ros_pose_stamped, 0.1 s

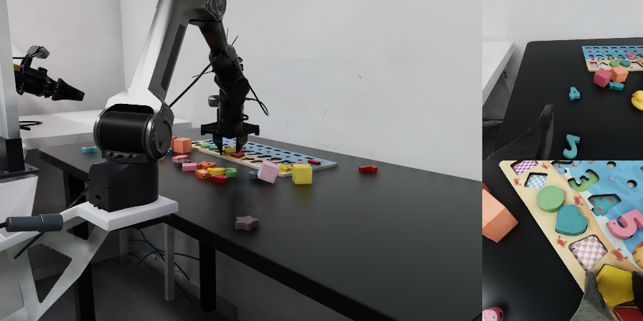R 449 -18 22, 38 44 -81, 75 -66 -1, 33. L 175 275 163, 94 -12 -33, -14 -99 -2, 100. Camera -338 -869 261, 68 70 -23, 72 -70 0
right_pose: {position: {x: 0.4485, y: -0.0175, z: 0.0223}, orientation: {x: -0.867, y: -0.391, z: -0.279, w: 0.130}}
right_gripper: {position: 0.0327}
left_pose: {position: {x: 0.1746, y: 0.2749, z: 0.1634}, orientation: {x: 0.813, y: -0.062, z: 0.578, w: 0.033}}
left_gripper: {position: 0.1004}

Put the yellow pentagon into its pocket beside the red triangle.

right_pose: {position: {x: 0.4486, y: -0.0177, z: 0.0221}, orientation: {x: -0.867, y: -0.391, z: -0.279, w: 0.130}}
right_gripper: {position: 0.0301}
left_pose: {position: {x: 0.1746, y: 0.2749, z: 0.1635}, orientation: {x: 0.813, y: -0.062, z: 0.578, w: 0.033}}
